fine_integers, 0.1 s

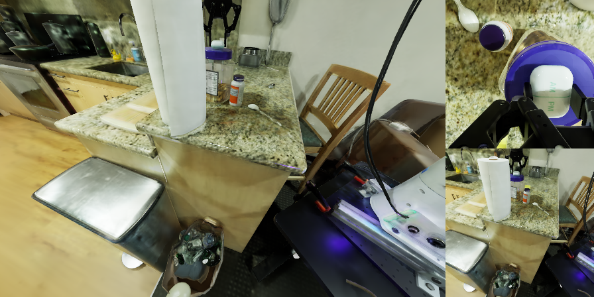R 627 311 191, -2 -1 -100, 45 89 -2, 45. Camera 96 574 240, 64 -38 -66, -46 -88 6
62662,31083,19068,-7283,-30376,268,4481

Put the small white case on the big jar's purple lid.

63314,31274,18742,-7350,-30495,-38,483
